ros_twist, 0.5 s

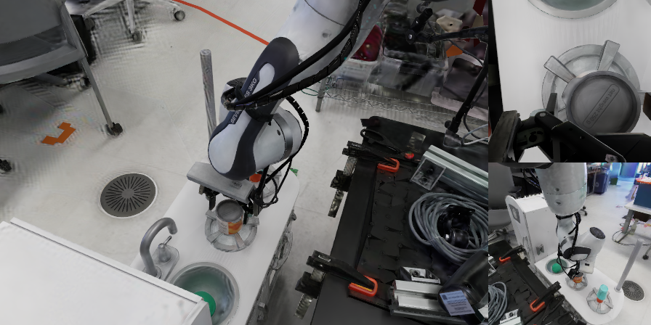R 581 -4 62, 1 26 -97, 100 -3 0, 88. Camera 345 430 813, 27 -60 -75, -91 -41 0

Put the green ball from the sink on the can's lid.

twist: {linear: {x: -0.027, y: 0.131, z: -0.003}, angular: {x: -0.02, y: 0.00, z: -0.01}}
gripper: {position: 0.082}
